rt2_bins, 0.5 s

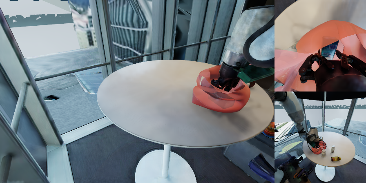R 515 -19 29, 13 -3 -99, 18 98 0, 69. Camera 266 549 375, 75 -43 -51, -53 -85 -5

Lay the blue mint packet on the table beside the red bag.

0 129 128 127 128 128 127 199
